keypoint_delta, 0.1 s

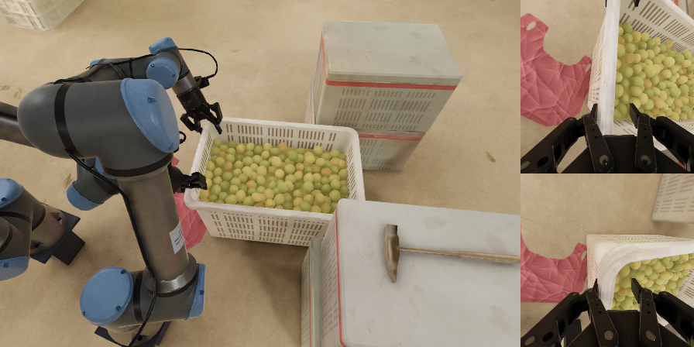R -163 793 723, 38 88 -28, 92 -40 0, 56. L -190 790 500, 39 86 32, 91 -41 -1, 56. Camera 1073, 0 82 57, 100 0 0

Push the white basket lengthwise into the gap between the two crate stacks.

R504499498496502500504499500 L503499500504498499495502499
